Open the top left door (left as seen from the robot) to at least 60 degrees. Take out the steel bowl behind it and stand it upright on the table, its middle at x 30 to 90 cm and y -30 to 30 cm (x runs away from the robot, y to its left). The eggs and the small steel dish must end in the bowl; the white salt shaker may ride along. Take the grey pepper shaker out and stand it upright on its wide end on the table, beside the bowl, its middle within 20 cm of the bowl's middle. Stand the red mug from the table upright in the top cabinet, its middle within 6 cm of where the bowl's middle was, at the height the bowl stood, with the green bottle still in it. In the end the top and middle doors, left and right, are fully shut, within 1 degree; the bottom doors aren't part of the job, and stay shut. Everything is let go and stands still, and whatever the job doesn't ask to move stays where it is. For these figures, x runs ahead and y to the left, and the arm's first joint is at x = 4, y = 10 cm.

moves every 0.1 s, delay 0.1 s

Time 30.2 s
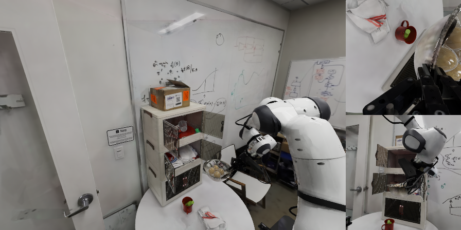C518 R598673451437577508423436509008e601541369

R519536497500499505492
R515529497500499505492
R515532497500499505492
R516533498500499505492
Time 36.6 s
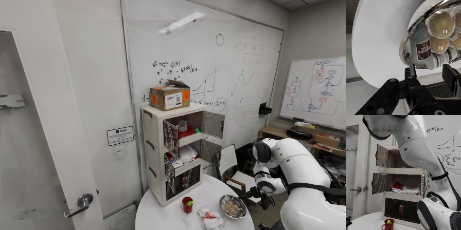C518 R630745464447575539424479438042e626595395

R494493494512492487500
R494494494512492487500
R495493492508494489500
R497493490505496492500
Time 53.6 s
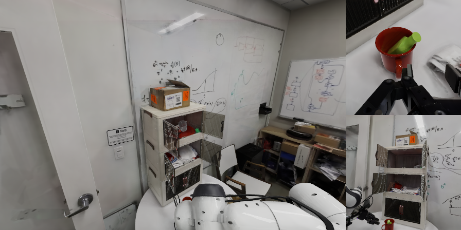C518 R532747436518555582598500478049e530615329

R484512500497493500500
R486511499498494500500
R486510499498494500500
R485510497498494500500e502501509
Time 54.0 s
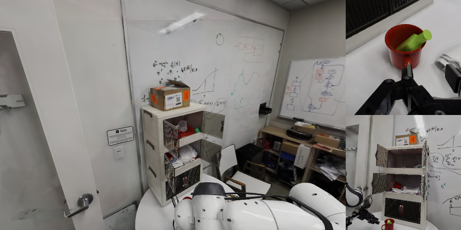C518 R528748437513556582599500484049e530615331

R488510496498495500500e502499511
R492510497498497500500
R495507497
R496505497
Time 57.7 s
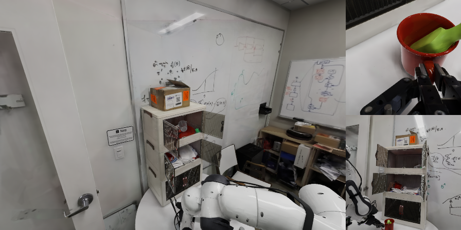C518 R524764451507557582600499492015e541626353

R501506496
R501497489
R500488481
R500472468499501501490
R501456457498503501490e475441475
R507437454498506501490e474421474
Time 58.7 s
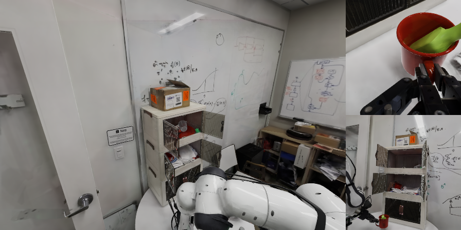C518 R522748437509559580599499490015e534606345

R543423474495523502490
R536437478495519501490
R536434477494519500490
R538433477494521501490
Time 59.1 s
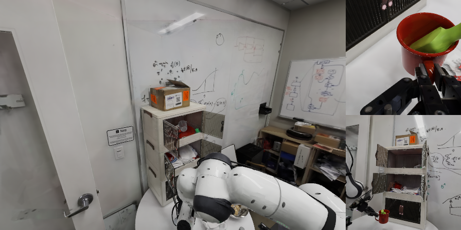C518 R528734434519561577597501475015e534591344

R542429477493523501490
R539434479494521501490
R535441479494518502490
R527457480495513501490
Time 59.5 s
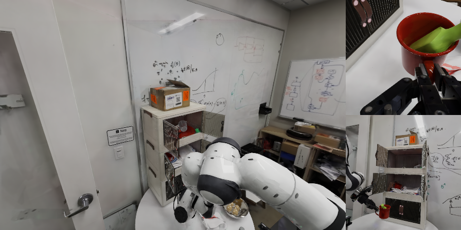C518 R536719432531564570591501459015e539575345

R521472482496509501490
R515482484497506500490
R513488487498505500490
R511489489499504500490
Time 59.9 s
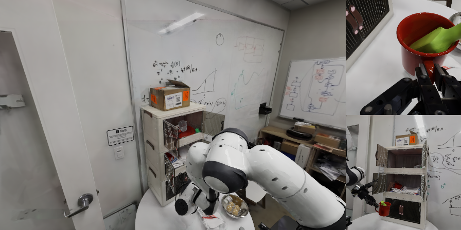C518 R539713429534566566589500454015e543567345

R510489491499504500490
R508489493499503500490
R504490495
R502493497
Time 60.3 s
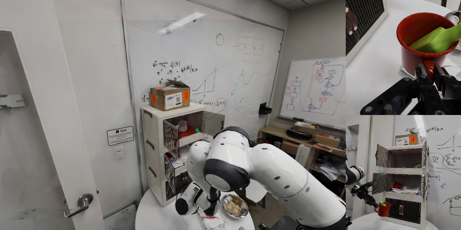C518 R541712427536567565587500451015e543565345

R500497499
hold
R499502501
R499503501
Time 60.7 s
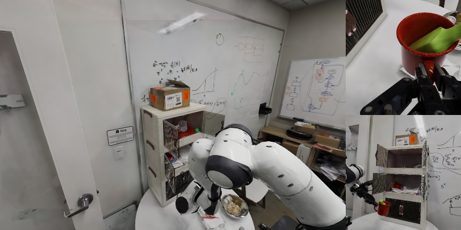C518 R542710426537567564587500451015e545563345

R499503501
R499503502
R500502502
R500502502
R500502502
R499503502
R499502502
R499502502
R498501502
R498501502
R498500502
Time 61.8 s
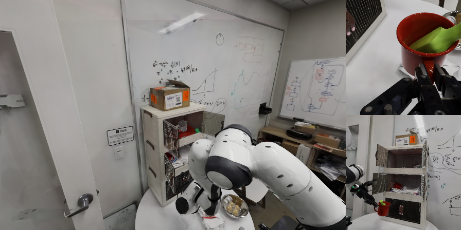C518 R542710426537567564587499451015e544563345

R498500501
hold
hold
hold
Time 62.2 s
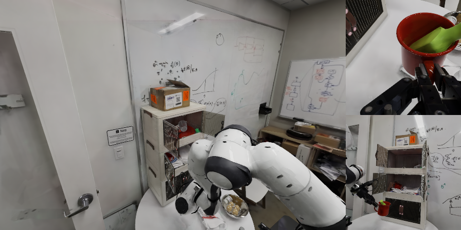C518 R542710427537567565587500451015e545562345

hold
R502487504
R504474509499501501490
R506453516498500501490
R508434520497499502490
R509421521495498502490
R511416519494496502490
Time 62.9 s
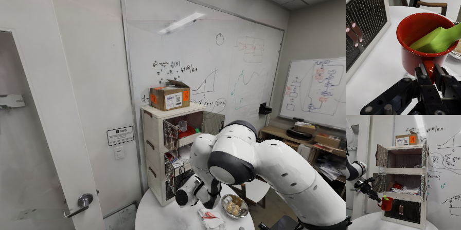C518 R541697436536566566588500452015e550556344

R510415518494493502490
R509417517494491502490
R506420518494487501490
R502422519495484501490
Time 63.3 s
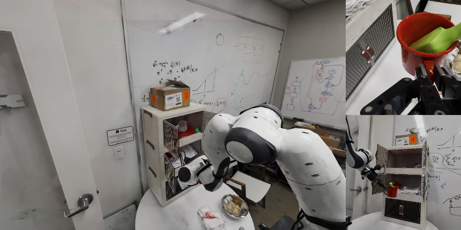C518 R542676444532568566590499457015e562543344

R499423522496481501490
R495425524496478501490
R494425525497476501490
R492425527498475501490
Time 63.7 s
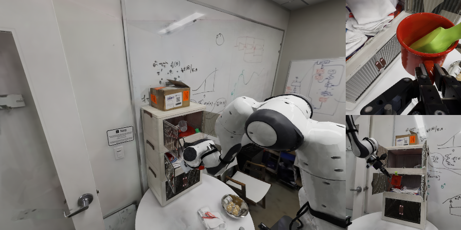C518 R541652455520570569597497474015e578532342

R488424530499476502490
R485424532500477502490
R479425532500480504490
R474427532500482506490
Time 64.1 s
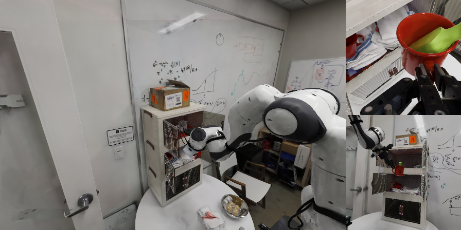C518 R537631465504571571600499495015e588528340

R467431532501483508490
R462434533502483509490
R458450531504481508490
R457464530506480506490
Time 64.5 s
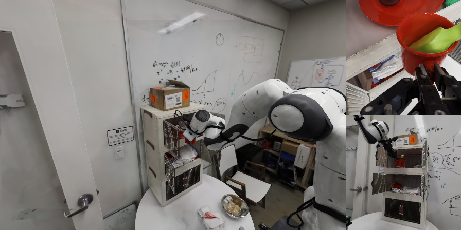C518 R529614473490571570599506508015e591527341

R462478527507482505490
R460495527509480503490
R458504527511478503490
R466506523509483502490
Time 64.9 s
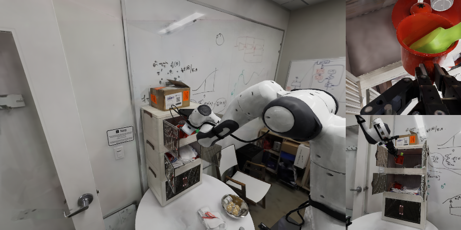C518 R516608479471565570595509530015e588530346

R466509525510483503490
R463508526512481503490
R469503523510484504490
R471506527511484505490
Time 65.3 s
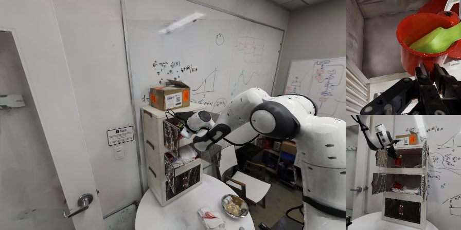C518 R507613484459560569588508546015e586536356

R471508530513482506490
R471510532514482506490
R472514533513483505490
R476517530509487503490
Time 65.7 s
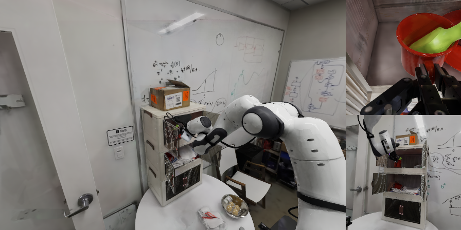C518 R501617490448553567581505558015e586543366

R477517525505490500490
R480515520502493498490
R483514518499495496490
R486514517498497495490
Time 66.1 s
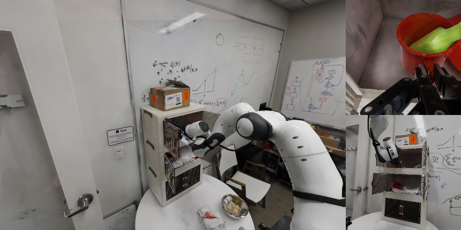C518 R496626495444553563576502565015e588553376

R489513516498497495490
R492506514500498497490
R496506510
R498506506500498499518e509513511
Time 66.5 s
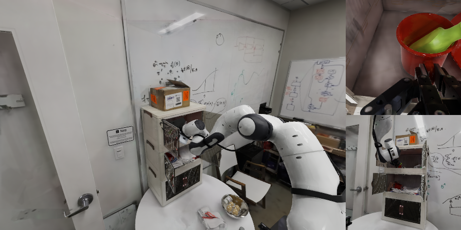C518 R493629498445557561575501566015e591558381

R499506503500498499518e509510509
R501506503500499500517
R501503503500500501508
R500500503
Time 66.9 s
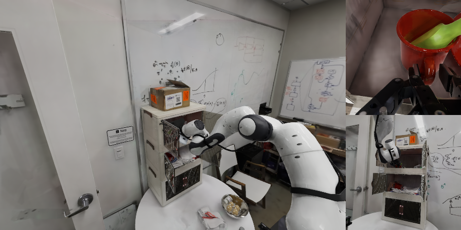C518 R492631499445558560574499568033e592560383

R498496501
R499496500
R500497499
hold
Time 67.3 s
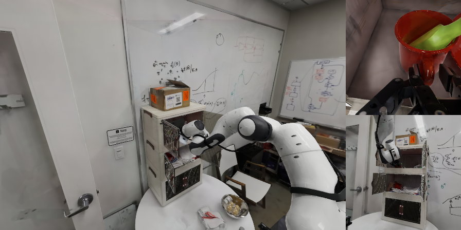C518 R492631500445558560574500567033e593561383

hold
hold
R509492490
R517483481
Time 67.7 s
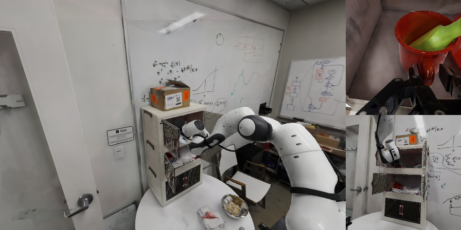C518 R492631500445557560574500567033e594560383

R527477473498501500500
R535474465496502499500
R541473459494502499500
R534482463494502498500e532461473
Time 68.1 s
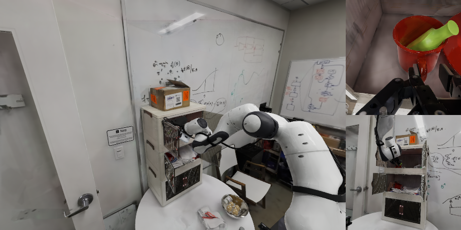C518 R498623496444557560575503566033e598554380

R536487461492504497500
R537491460490505497500
R537491459489506497500
R533493465490506497500
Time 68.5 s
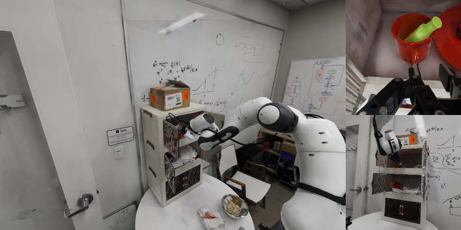C518 R506618488445561558577509563033e608546374

R530497467490507497500
R526501469489507497500
R524502471489507497500e513479474
R522502474491507497500
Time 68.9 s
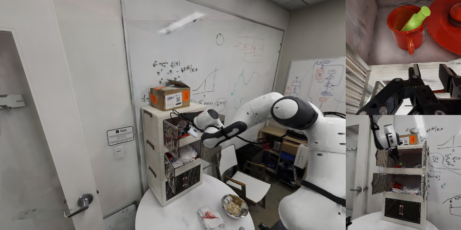C518 R512615483449565556581515557033e614541369

R519503479493505497500
R517504481494506498500e505487482
R515504483494506498500
R514503484494506498500
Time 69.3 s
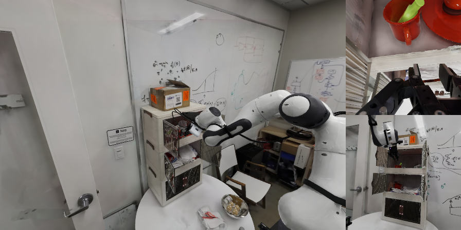C518 R515615479451569554583518552033e617539365

R514502485494506498500
R514502485494506498500
R512502486495505498500
R510502488496504498500
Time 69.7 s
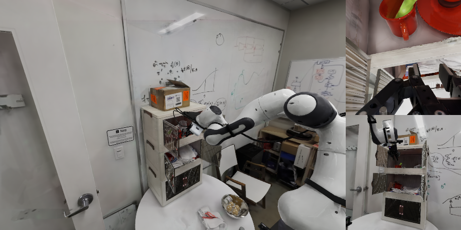C518 R518615476453571552586522547033e619537364

R508503490498503498500
R507503491498502498500
R507503492498502498500
R507503493499502498500
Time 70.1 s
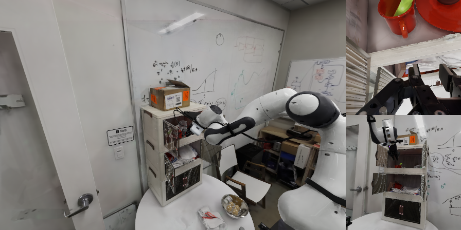C518 R518615476454572552586522546033e619537363

R506502494
R504501495
R503500498
R502500500
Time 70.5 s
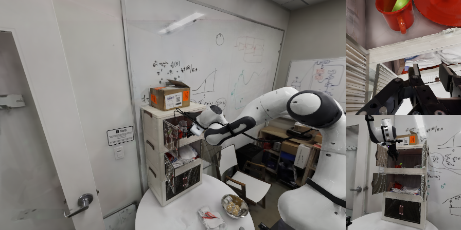C518 R520615474456573552587521544033e618535360

R501500502
R500500502
R498500502
R497500502
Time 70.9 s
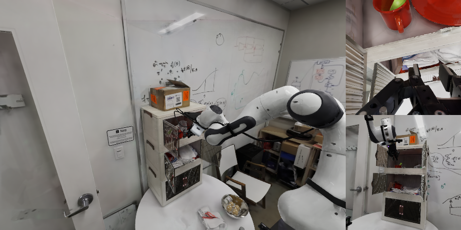C518 R521615474457574552588520544033e618534359

R496500501
R496499501
R496499501
R496500501
R497500501
R497501501
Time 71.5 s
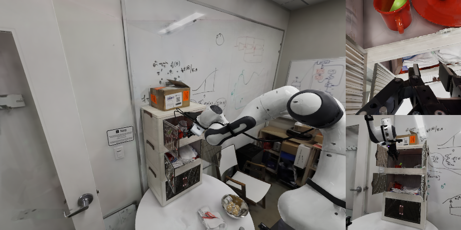C518 R521615474457573552587520544033e618534359

R498501501
R498501501
hold
hold
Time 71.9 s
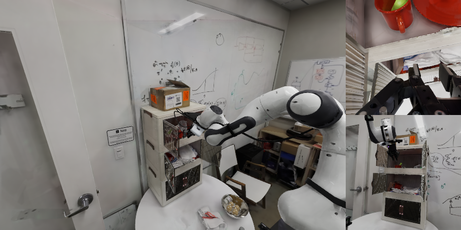C518 R520616473456573552587521545033e618535360

R500498502
R500498502
R500498501
hold
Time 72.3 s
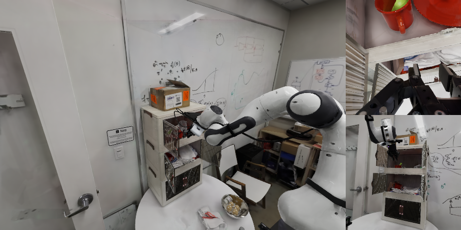C518 R520615474456573552587521545033e618535360

hold
hold
R492482491495498498486
R484465481491496495486
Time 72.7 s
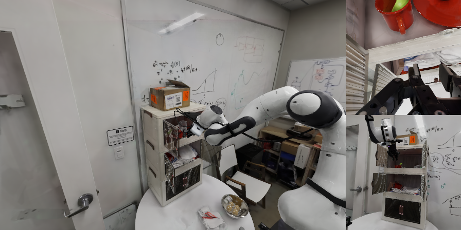C518 R520615474456573552587521545031e618535360

R477446472488495493477
R475436466487494491487
R477433462487496491483e505496492
R480434461488497491493e501497495
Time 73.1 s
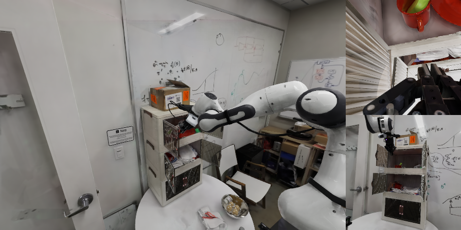C518 R511600466458581541586521547007e619533357

R483436460489500493495
R485437460489503495500
R482452464491505495500
R477467468493506495500
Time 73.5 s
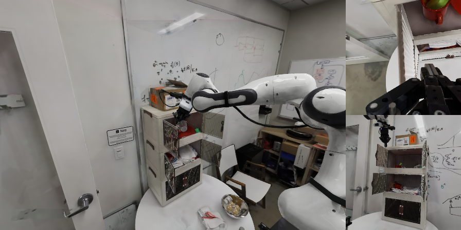C518 R503581454462587531585520548000e617532355

R472479471495506495500e474498499
R481488480497506495500e479498499
R484503487498506495500
R486517494499506495500
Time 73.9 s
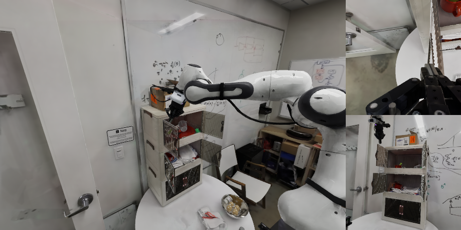C518 R493574444463589526585521547000e612532356

R486526497499506495500
R501529508502507498500
R515527519504507501500
R527527527505508504500
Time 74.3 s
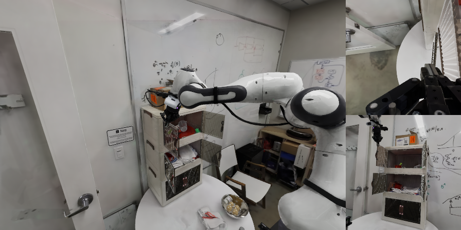C518 R488581442465590525587520546000e609533357

R537522533506508506500
R540515533507508507500
R541509531508507508500
R533506523507506506500
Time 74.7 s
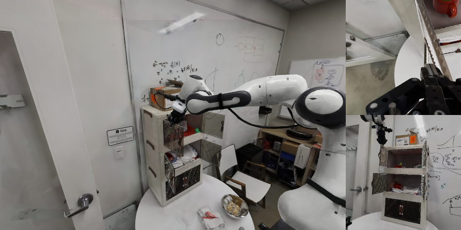C518 R497586452461587531588524542000e614533357

R529506524508505507500
R527506527508505508500
R528506532509506509500
R524506526507505507500
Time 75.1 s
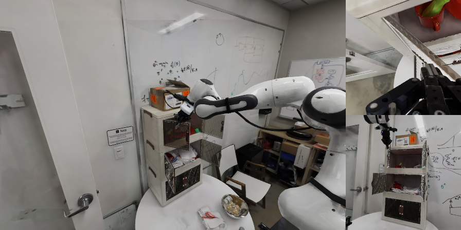C518 R506586462455580540587530540000e621533357

R518507531507505507500
R512507536507506508500
R509506542508506509500
R505505534506505508500
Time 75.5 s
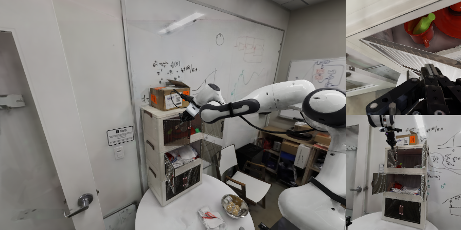C518 R512588473450572547586534539000e624535359

R501502536506505508500
R497499540506506508500
R496498540506506507500
R500497537505505507500
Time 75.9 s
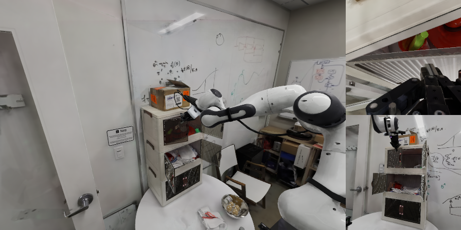C518 R512590484447566553584538538000e623539365

R505496533504505507500
R515495530503504505500
R523495528502503504500
R531494512501503501500
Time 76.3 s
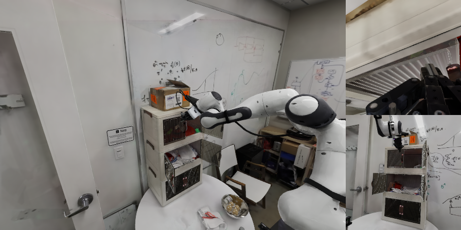C518 R514590492445562556584541537000e623542369

R537493496500502499500
R537492484499502497500
R542491485497502494500
R545493491494502491500
